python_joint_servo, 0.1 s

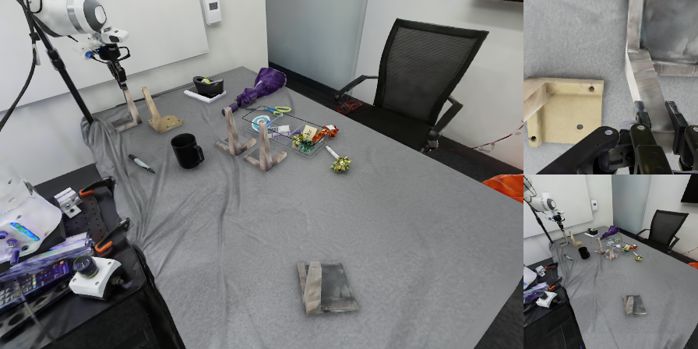R joints 24 28 28 -111 -17 135 54, 397 481 175, -1 2 -100, -9 100 2, 19. Camera 263 -713 611, 40 62 -68, 81 -59 -6
arm.servo_j([0.411, 0.483, 0.493, -1.936, -0.303, 2.359, 0.950])
arm.gripper.move(0.019)

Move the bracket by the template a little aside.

arm.servo_j([0.430, 0.515, 0.481, -1.886, -0.310, 2.354, 0.962])
arm.gripper.move(0.000)
